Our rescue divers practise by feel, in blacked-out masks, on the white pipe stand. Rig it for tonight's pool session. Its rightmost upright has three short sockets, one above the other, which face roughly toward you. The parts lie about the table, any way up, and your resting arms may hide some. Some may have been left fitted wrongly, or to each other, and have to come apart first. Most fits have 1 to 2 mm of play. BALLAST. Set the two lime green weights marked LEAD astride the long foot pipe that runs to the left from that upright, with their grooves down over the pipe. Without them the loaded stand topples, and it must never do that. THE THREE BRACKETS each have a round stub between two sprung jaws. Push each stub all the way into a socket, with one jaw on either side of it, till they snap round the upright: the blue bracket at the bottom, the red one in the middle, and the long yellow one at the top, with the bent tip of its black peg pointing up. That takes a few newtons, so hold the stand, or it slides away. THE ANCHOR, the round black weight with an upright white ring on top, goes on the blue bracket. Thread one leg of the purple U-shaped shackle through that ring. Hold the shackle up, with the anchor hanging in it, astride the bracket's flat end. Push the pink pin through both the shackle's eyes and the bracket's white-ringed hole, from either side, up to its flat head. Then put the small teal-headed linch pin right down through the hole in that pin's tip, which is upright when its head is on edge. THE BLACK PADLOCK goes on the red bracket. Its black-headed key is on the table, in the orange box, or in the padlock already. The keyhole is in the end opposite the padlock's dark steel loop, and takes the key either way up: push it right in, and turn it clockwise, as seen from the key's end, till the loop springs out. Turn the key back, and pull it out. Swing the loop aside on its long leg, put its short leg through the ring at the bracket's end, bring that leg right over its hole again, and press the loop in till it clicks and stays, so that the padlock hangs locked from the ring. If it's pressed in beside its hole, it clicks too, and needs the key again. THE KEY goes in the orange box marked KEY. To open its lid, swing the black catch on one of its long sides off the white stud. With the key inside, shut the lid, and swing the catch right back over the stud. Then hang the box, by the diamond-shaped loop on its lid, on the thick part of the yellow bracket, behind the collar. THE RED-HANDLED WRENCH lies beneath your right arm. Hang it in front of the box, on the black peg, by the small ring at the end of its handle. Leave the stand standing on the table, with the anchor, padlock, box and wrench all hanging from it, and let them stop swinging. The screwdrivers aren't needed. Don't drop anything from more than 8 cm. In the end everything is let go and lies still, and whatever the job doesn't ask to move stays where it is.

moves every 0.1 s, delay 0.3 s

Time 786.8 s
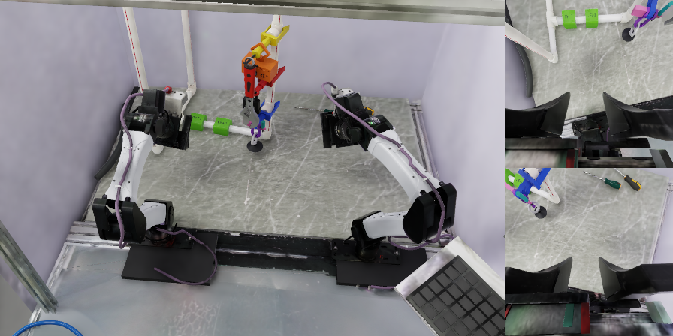C547 R565734493490565576599498515057 L445736497524570568595499468069

R506507499495495499500
R505506499496495499500
R505506499496495499500
R505505499496496499500
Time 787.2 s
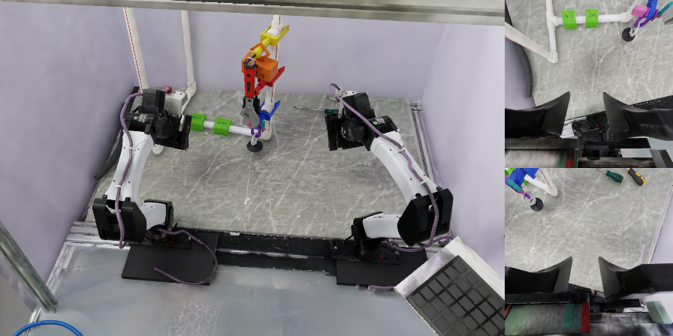C547 R567735492487568573598498519057 L445736497524570568595499468069

R503505500497496500500
R500503500497496500500
R498502501498497500500
R497502502499497500500
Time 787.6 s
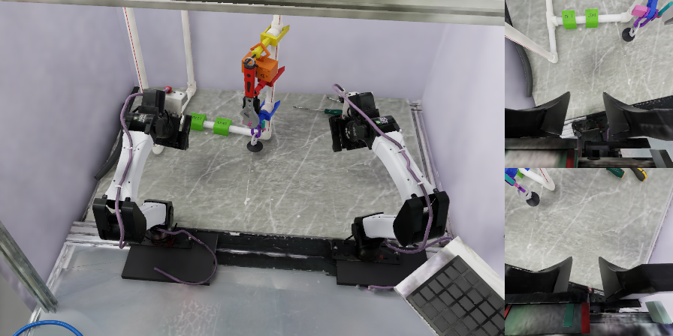C547 R570736491486570570598498521057 L445736497524570568595499468069

R497501503
R497501503
R498501503
R498501503
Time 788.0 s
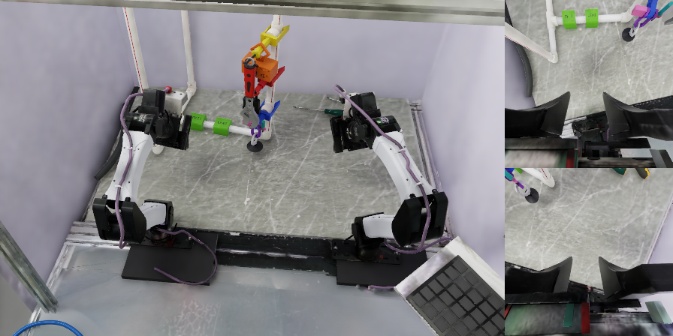C547 R570737491485570569597498523057 L445736497524570568595499468069

R499500503
R499500503
R500499503
R500498502
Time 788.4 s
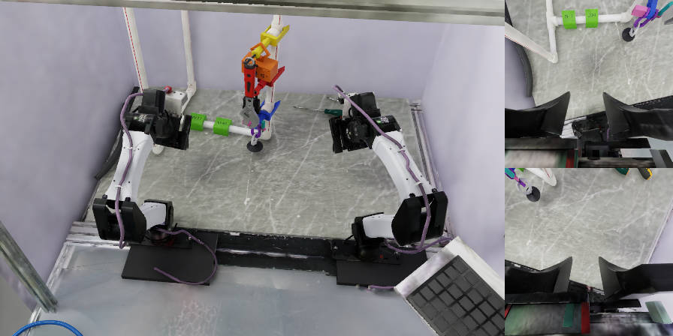C547 R569737491484571568597498524057 L445736497524570568595499468069

R500497502
R500497502
R500498502
R500498501
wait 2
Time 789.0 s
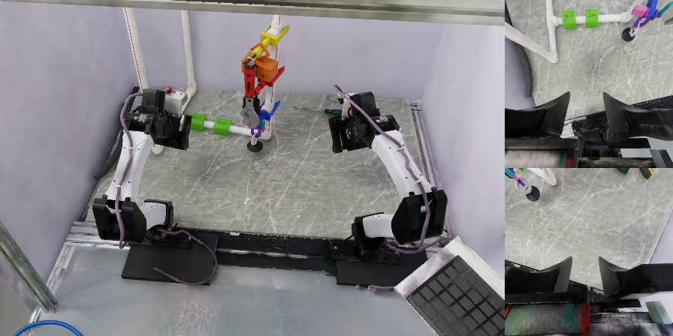C547 R569737491484571569597498524057 L445736497524570568595499468069

hold
R492506511503496503500
R485513522506491506500
R484515523506490506500
R479519527507487506500
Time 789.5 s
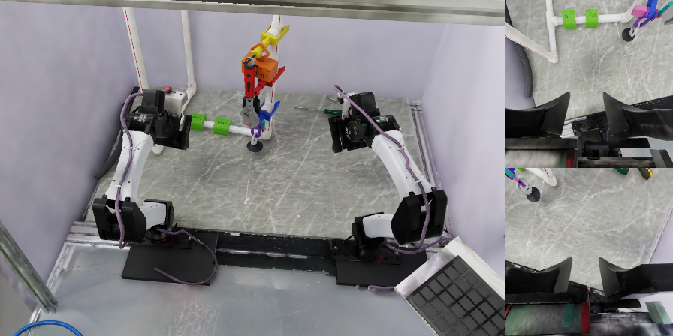C547 R569737492484570569597499524057 L445736497524570568595499468069

R475515531510485508500
R478510527510487507500
R477512529510486508500
R475511531512485508500
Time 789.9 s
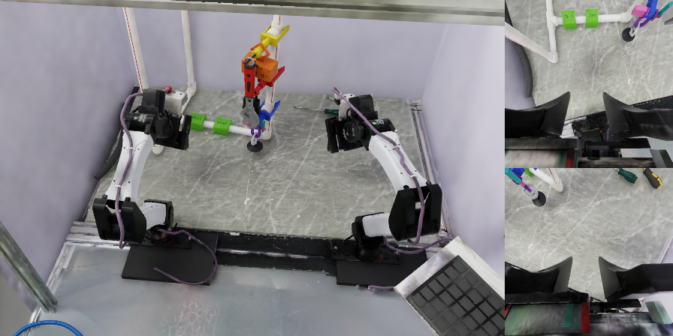C547 R564743499473566570594503533057 L445736497524570568595499468069

R472514535513483509500
R471518535513482510500
R470514535514482510500
R470510535515482511500
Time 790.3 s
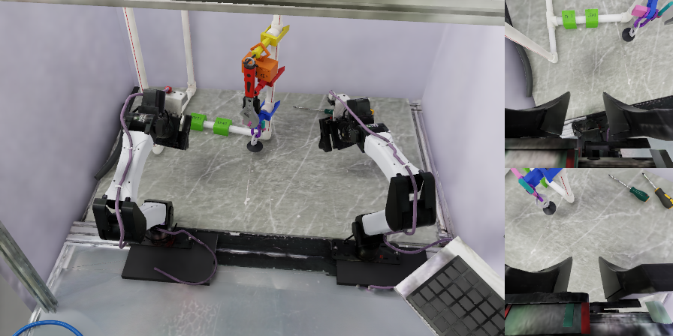C547 R559749507461559571589507544057 L445736497524570568595499468069

R470507534516482511500
R470507534516482511500
R471508532516482511500
R470508532516482511500
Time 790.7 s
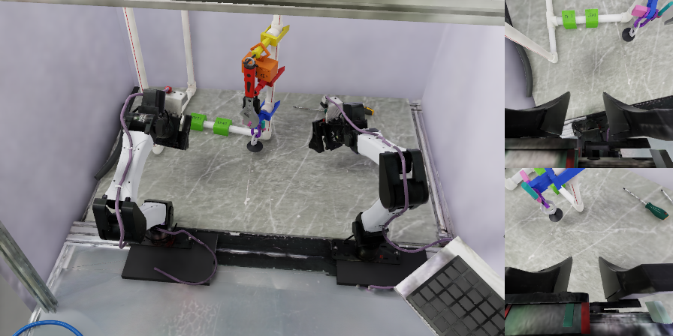C547 R552757518446549568581510557057 L445736497524570568595499468069

R471508531516482511500
R471507531516481511500
R471503533517481511500
R471496536519481512500
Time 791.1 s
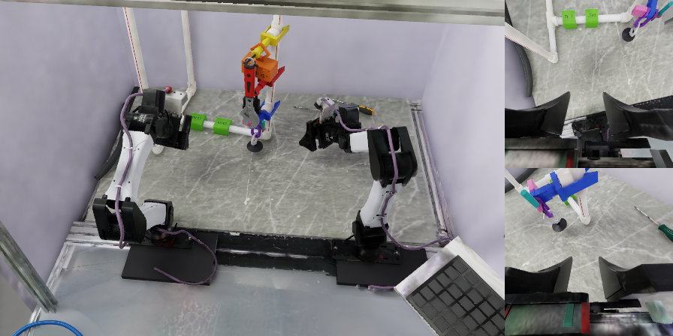C547 R544765528432537563571512569057 L445736497524570568595499468069

R470493536520482512500
R469495533519481512500
R471497529516482511500
R473497525514483510500
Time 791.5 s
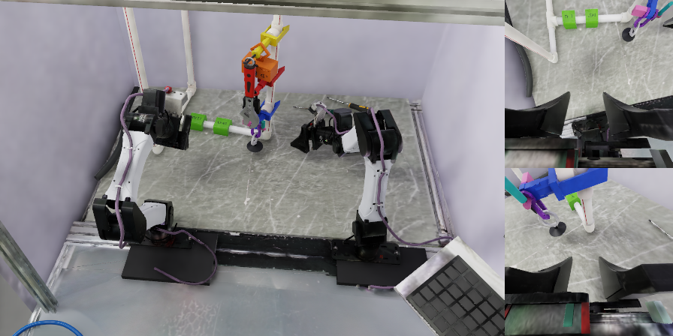C547 R537773538420524555559510580057 L445736497524570568595499468069

R478496519511486509500
R480494513509488507500
R481494509506491506500
R482495506504492504500
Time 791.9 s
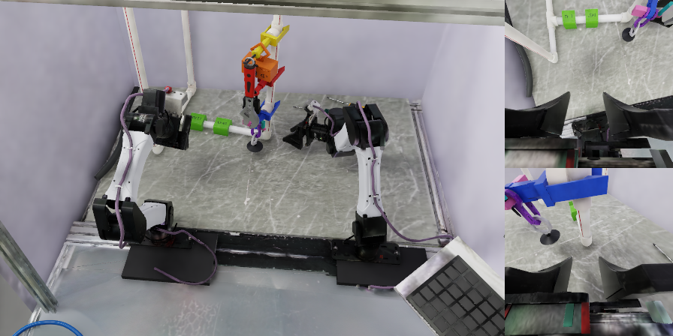C547 R531776548412510546547504588057 L445736497524570568595499468069

R482497504502493504500
R482499502501494503500
R482501501500494503500
R483502501499495502500
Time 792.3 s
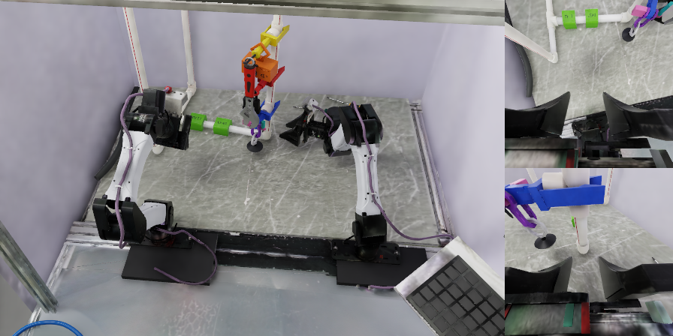C547 R528775553409503542542500591057 L445736497524570568595499468069

R484502502499495502500
R485501501499496502500
R488501499499496502500
R489501497498497501500
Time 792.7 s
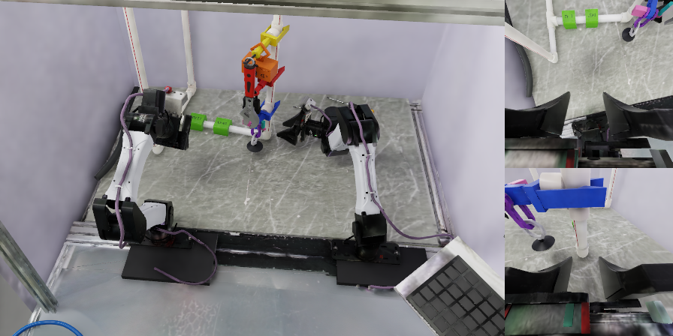C547 R526776554408501539539499592057 L445736497524570568595499468069

R490500497498497501500
R490500497498497501500
R490500497498497501500
R492500497498498500500
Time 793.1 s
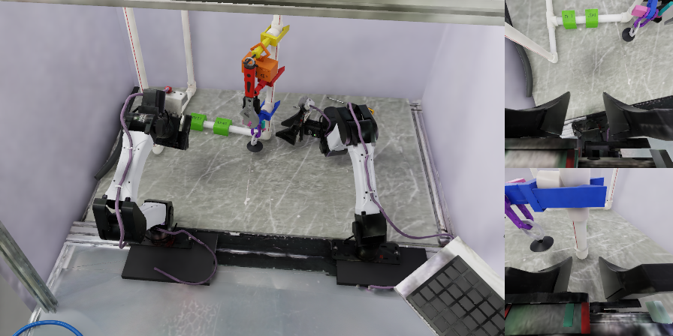C547 R525776555408500538538498592057 L445736497524570568595499468069

R495501498
R498501499
hold
hold
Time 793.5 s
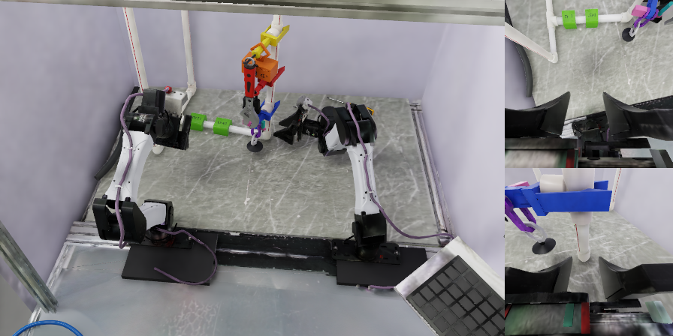C547 R522776554407499536536499593057 L445736497524570568595499468069

hold
hold
hold
R501498501
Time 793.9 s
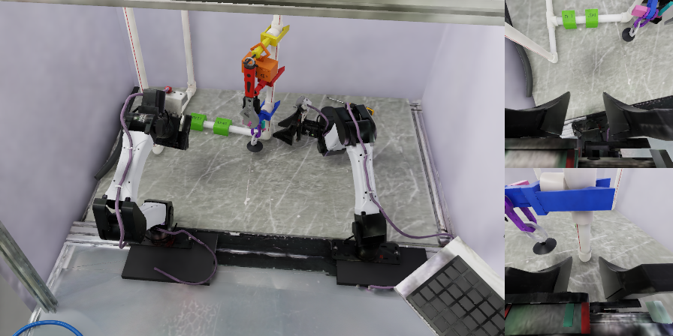C547 R522777554407500536536500593057 L445736497524570568595499468069

R501498501
R501497501
R493497504
R486497506
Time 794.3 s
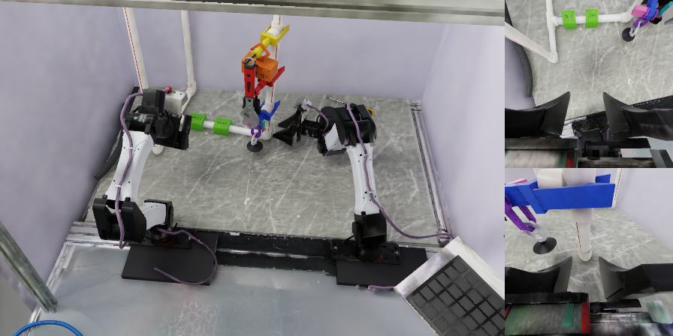C547 R522777554407501536536501593057 L445736497524570568595499468069

R481497508
R479501507
R483507506499501500500
R491511505
R495513505498503499500
R495512505498503499500
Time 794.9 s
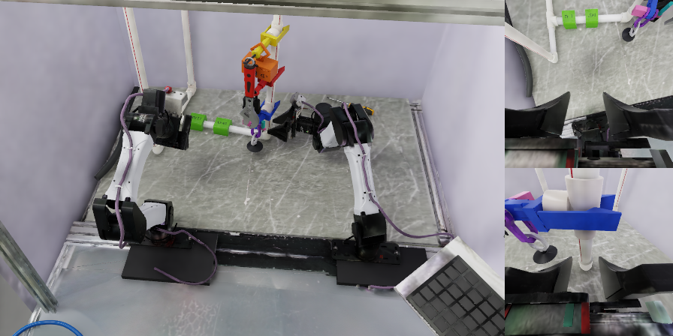C547 R516773555406499533533498594057 L445736497524570568595499468069

R493509506
R490509506
R490509505
R493511505
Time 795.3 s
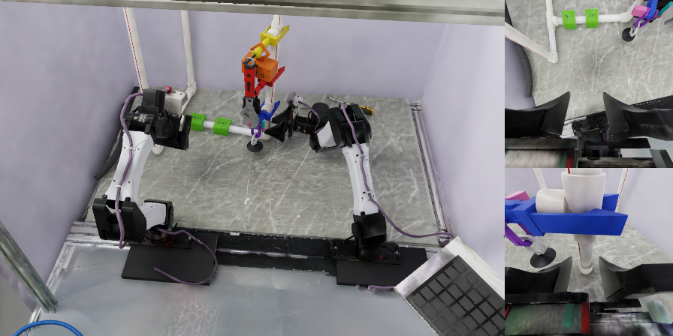C547 R514774556406499533533498594057 L445736497524570568595499468069

R497511504
R500511504
R501510503
R501510503
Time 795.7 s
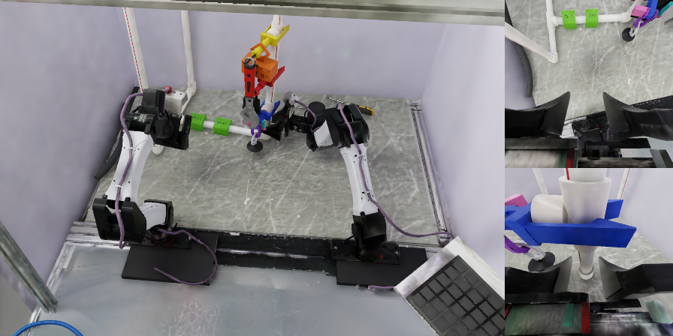C547 R511774557406499533533498594057 L445736497524570568595499468069

R501510503
R501509502
R500505502
hold
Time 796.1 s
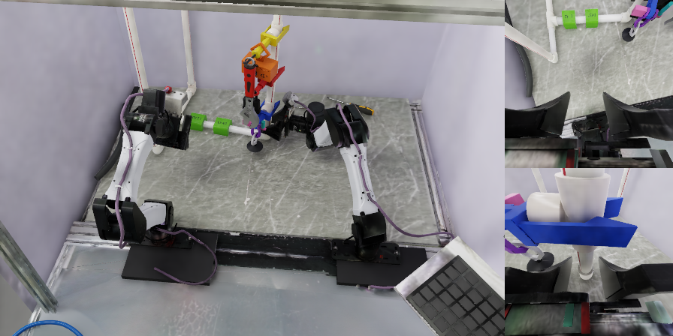C547 R511775557406500534534499594057 L445736497524570568595499468069

hold
hold
hold
hold
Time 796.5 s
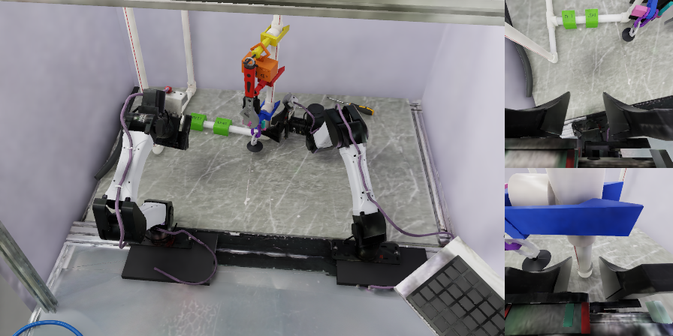C547 R512777558407500536536499593057 L445736497524570568595499468069

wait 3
R500499499500499501460
R500499499500499501460
R500499499500499500460
R501499500501500500468
R501499500501500500468
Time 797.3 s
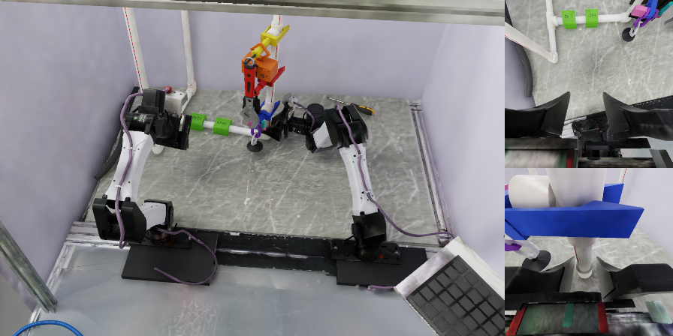C547 R511777557406500535535500594033 L445736497524570568595499468069

R501499500500500500468
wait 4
R500499500
R499499499
R498499498
R498499497
R497499496
R496499496
R495499495
R495499494
R495499494
R495499494
R495499494
R495499494
R495499494
R495499495
R495499495
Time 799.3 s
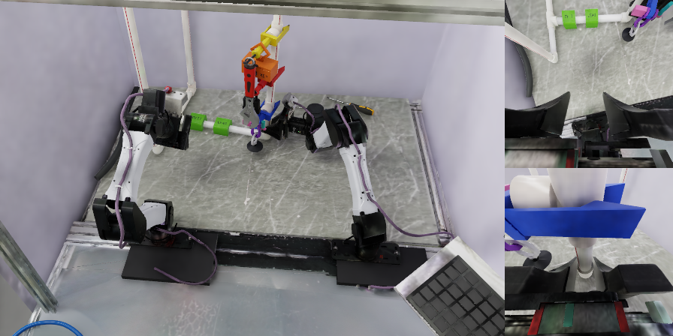C547 R511777557406500535535499594033 L445736497524570568595499468069

R496499495
R496500495
R496499495
R496500495
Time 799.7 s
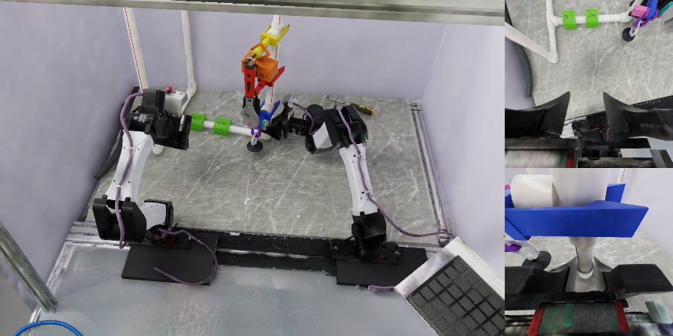C547 R511777557407500537537499593033 L445736497524570568595499468069

R497499496
R497499496
R497500496
R497500496
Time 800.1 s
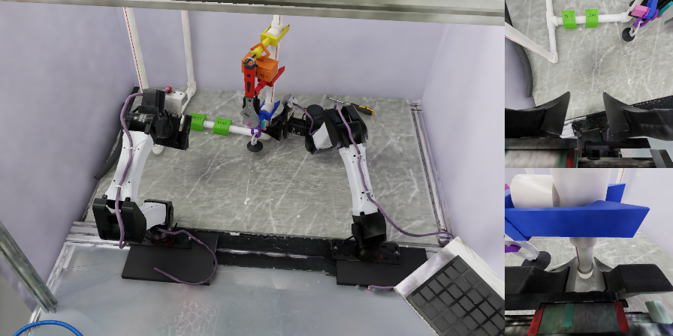C547 R511777557407500538538498593033 L445736497524570568595499468069

R497499496
R497500496
R497500496
R497500496
R497499496
R497500496
R498500496
R498500496
R498500496
R496499495
R495499494
R494499493
R493500491
R492500490
R491499489
R490499489
R489499489
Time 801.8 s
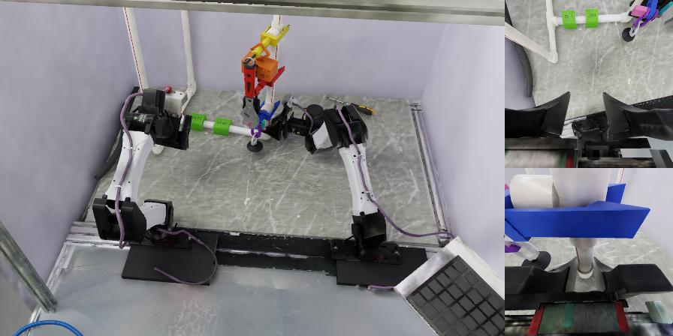C547 R511777557408501538538498592033 L445736497524570568595499468069

R490499490500497501490
R490499490500497501490
R490499491500497502490
R490499490500497502490
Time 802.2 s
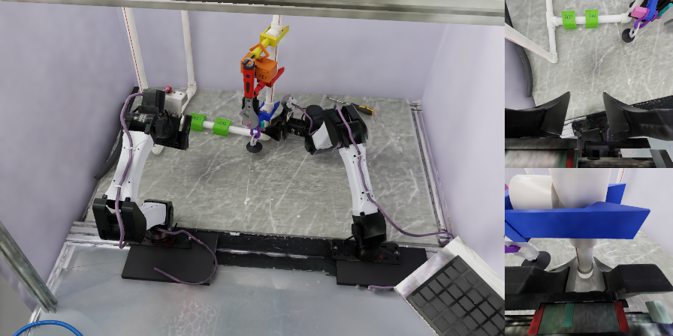C547 R511777556408501539539499592033 L445736497524570568595499468069

R490499491500497501490
R490499491500497501490
R490499491500497501490
R490499491500497501490
R490499491500497501490
R490499491500497501490
R490499491500497501490
R490499491500497501490
R490499491500497501490
R488499489500497501490
R486499488500497501490
R485499487500497502490
R485498487500496502490
R484498486500496502490
R483498486500496501490
R482497485500496501490
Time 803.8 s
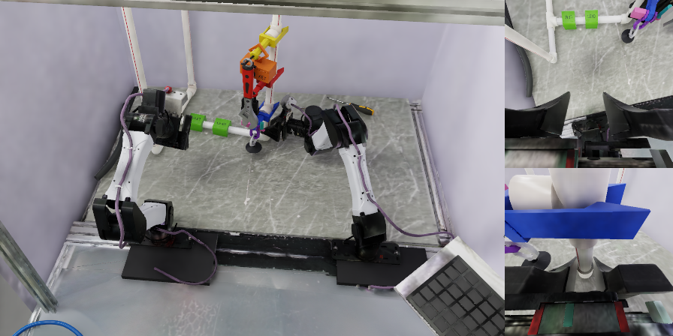C547 R510777556408501539539499592033 L445736497524570568595499468069

R482497484500496502490
R481497484501495502490
R481497484501495502490
R481497484501495502490
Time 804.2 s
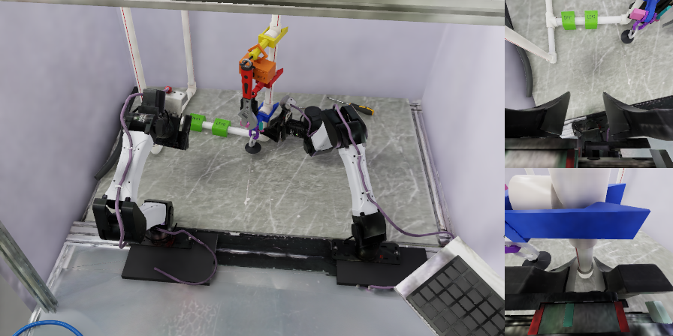C547 R510777555408501540540499592033 L445736497524570568595499468069

R481496484501495502490
R481496484501495502490
R482496485501494502490
R483496486501494501490
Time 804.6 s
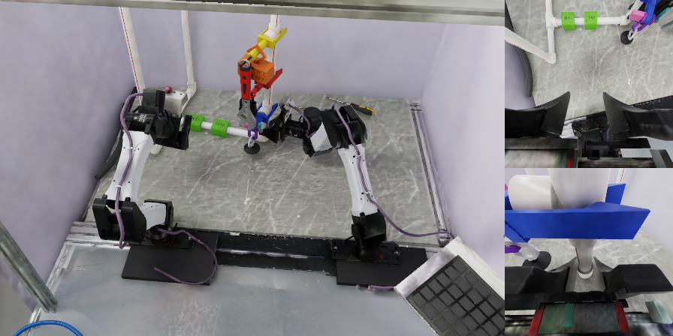C547 R509777554409501541541499591033 L445736497524570568595499468069

R483496486501494501490
R484496486501494502490
R484496486501494502490
R484496486501494501490
R483496486501494501490
R483496486501494502490
R484496486501494502490
R484496487501494502490
R484496487501494502490
R484496487501494502490
R500500500500500500490
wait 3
R496500497
R494500495
R492500494
R491500492
R490500492
R489500491
R489500491
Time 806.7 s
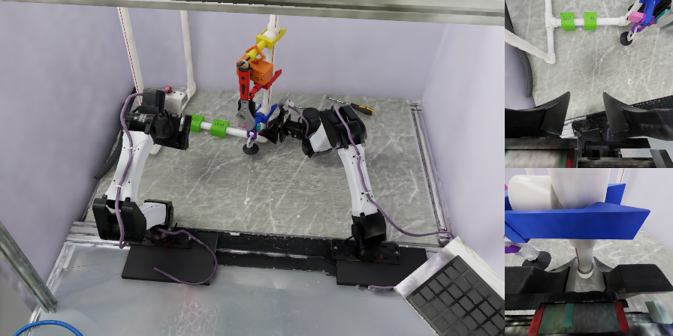C547 R508777554409502541541499591033 L445736497524570568595499468069

R488500491
R488499491
R488500491
R488500491
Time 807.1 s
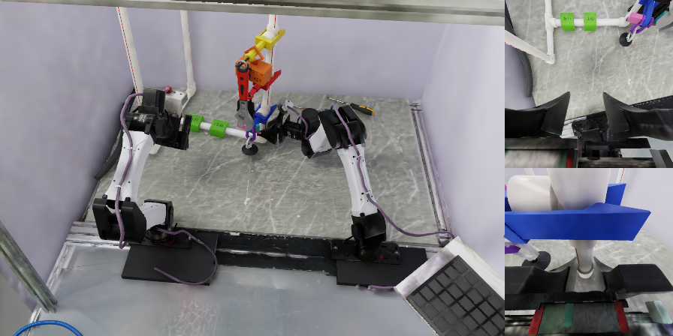C547 R508777553409502542542499591033 L445736497524570568595499468069

R488500491
R488499491
R487499491
R487500490500497501490
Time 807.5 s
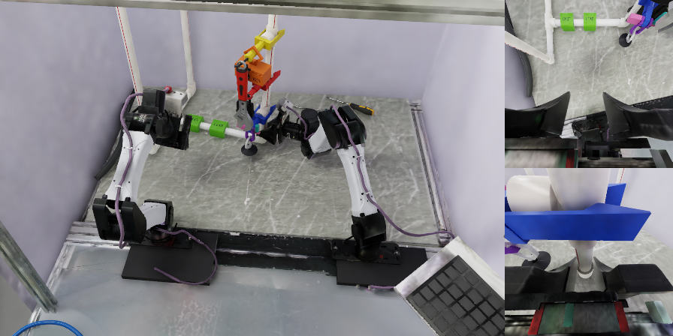C547 R507777553410502543543499591033 L445736497524570568595499468069

R487500490500497501490
R487500490500497501490
R486500489500497501490
R486500489500497501490
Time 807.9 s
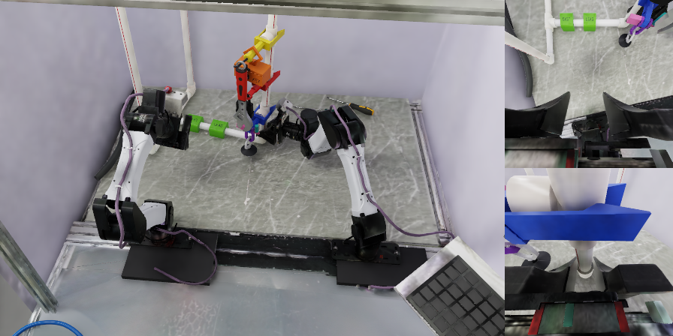C547 R507777552410503543543499590033 L445736497524570568595499468069

R485500489500497502490
R485499489501497502490
R485499488501497502490
R485500488501497502490
R485499488501497501490
R485499488500496501490
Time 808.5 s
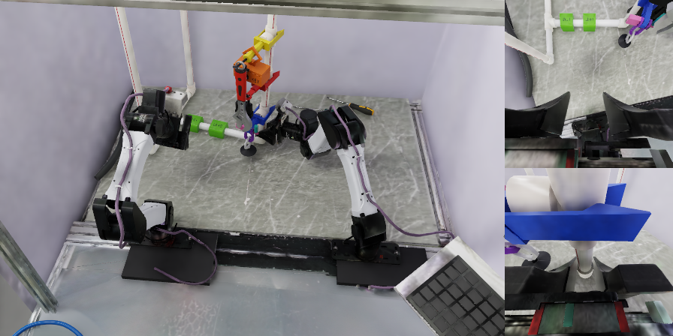C547 R506777552410502543543499590033 L445736497524570568595499468069

R485500488500496501490
R485500488500496501490
R485500488500496501490
R484499487501496501490
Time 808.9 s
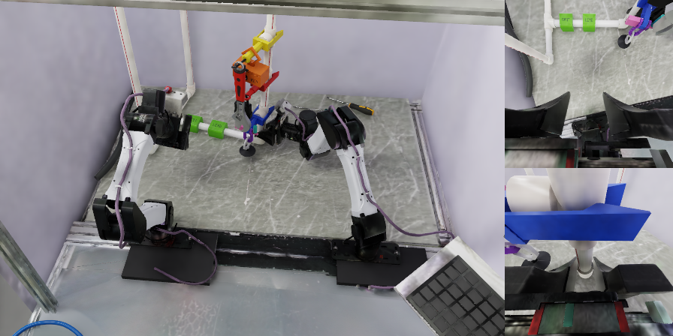C547 R506777551410502544544499590033 L445736497524570568595499468069

R484500487501496501490
R484500487501496501490
R484499487501496501490
R484499487501496502490
R484499487501496502490
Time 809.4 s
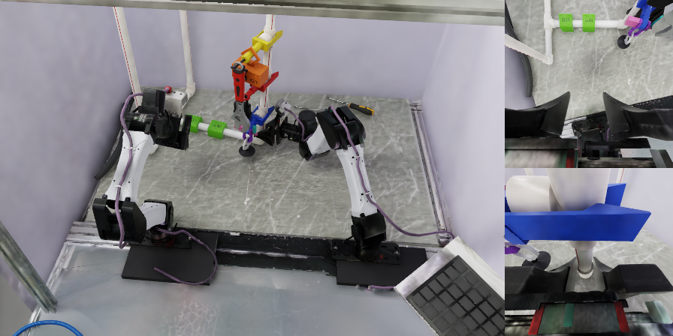C547 R505777551410503544544499590033 L445736497524570568595499468069

R483499486501495502490
R484499486501495501490
R483500486501495501490
R483500486501495501490
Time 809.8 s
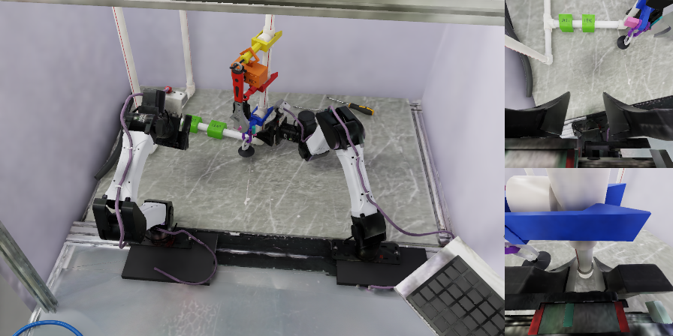C547 R505777551410503544544499590033 L445736497524570568595499468069

R483500486501495501490
R483500485501495501490
R483499486501495502490
R484500486501495502490
R484499487501495502490
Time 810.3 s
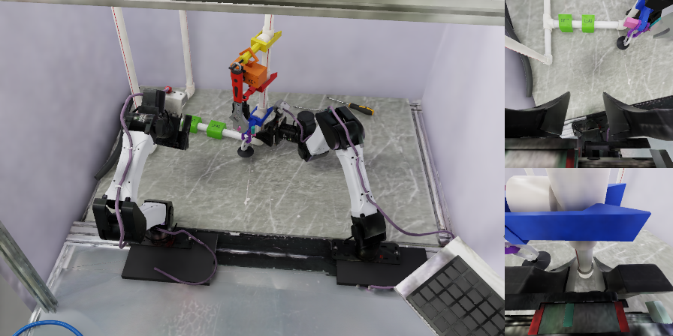C547 R505777550411503545545499590033 L445736497524570568595499468069

R485499487501495501490
R485499487501495501490
R485500487501495501490
R485500487501495502490
R485500487501495502490
R485499487501495502490
R485499487501495502490
R485499487501495501490
R485499487501495501490
R485499487501495502490
R488500490501495501490
R491500492501495501490
R492500494501495501490
R494500496501495501490
R496500497501495501490
R498500499501495501490
R499500500501495501490
R498500499501495501490
R498500499501494501490
R498500499501494501490
R498500499501495501490
R498500499501495501490
R498499499501495501490
R498499499501495502490
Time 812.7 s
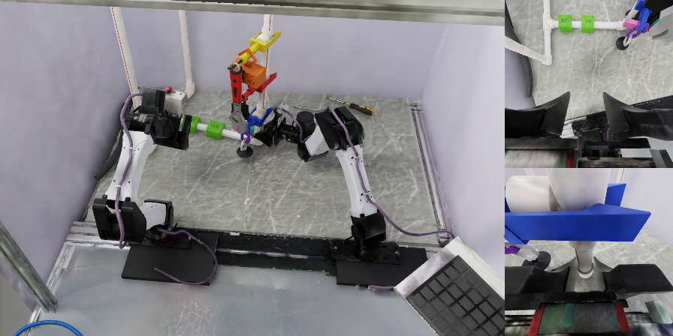C547 R504777550411503545545499590033 L445736497524570568595499468069

R498499499502496502490
R499499499502498502490
R499499500502499501528
R499499500502500501528
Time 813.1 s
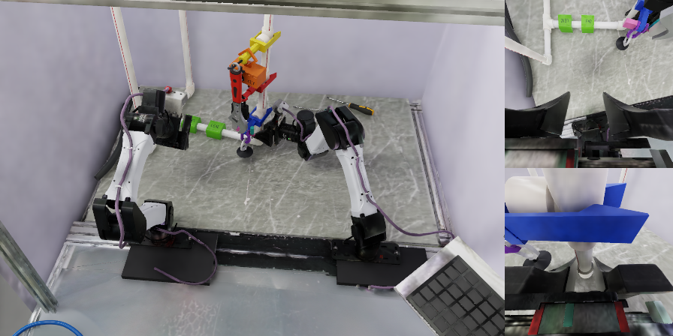C547 R504777550409503541541500591033 L445736497524570568595499468069

R499499500502500501527
R508502512502508500500
R512503516501510499500
R512503516500510499500
